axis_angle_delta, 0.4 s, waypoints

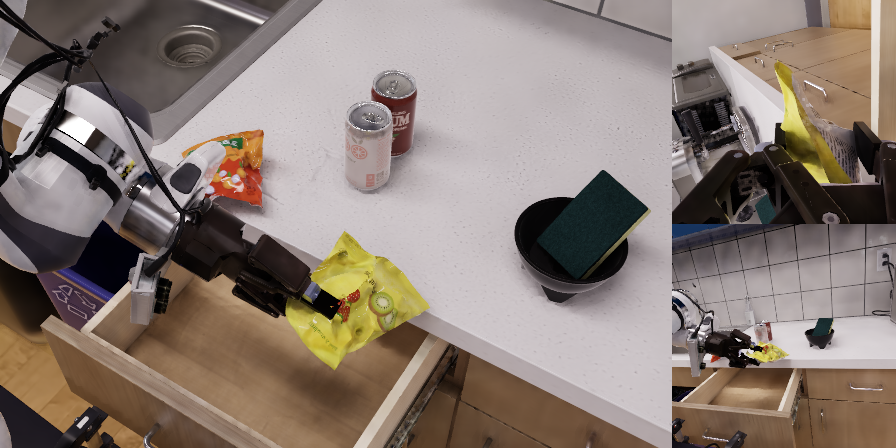R 412 -89 248, 16 -92 -37, 14 39 -91, 53. Camera 17 -383 953, 54 38 -75, 57 -82 0

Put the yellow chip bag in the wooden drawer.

position: -1.6 0.4 0.0; rotation: 0.68 -0.47 -0.55 5.1
